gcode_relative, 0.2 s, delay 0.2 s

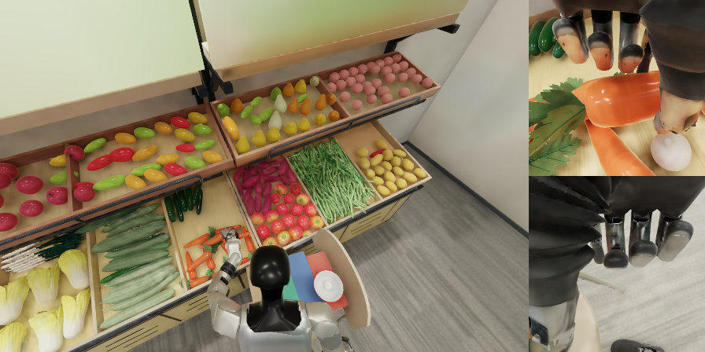R -48 -278 147, 27 54 -80, -2 83 56, 72, tips -17 -65 142, -16 -158 135, 5 -90 98, 16 -92 90, 31 -99 81. L 380 198 323, -5 8 -100, 94 34 -2, 43, tips -17 80 138, -18 137 134, -3 95 93, 11 100 86, 25 101 78. Camera -73 7 1411, 63 1 -78, -3 -100 -3

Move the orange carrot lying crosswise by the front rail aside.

T2 G91 G1 X0.0 Y0.6 Z1.4 A0.0 B0.0 C0.0 S0.0
